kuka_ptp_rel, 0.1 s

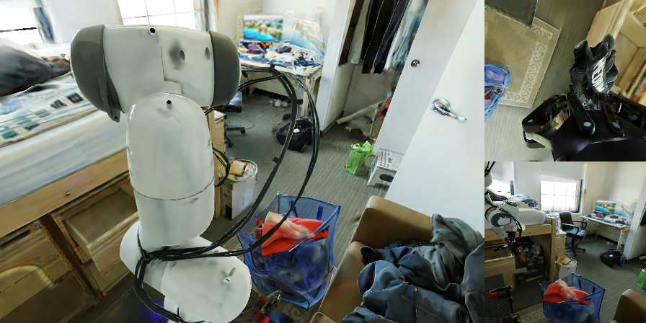R joints 7 6 44 -148 34 162 -2, 292 396 884, -6 34 -94, -32 88 34, 35. Camera -141 -230 1526, 66 47 -59, 58 -81 0

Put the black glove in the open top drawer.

PTP_REL {A1 6.03, A2 3.09, A3 -3.31, A4 1.51, A5 -4.31, A6 3.23, A7 8.26}
GRIP(0.1)
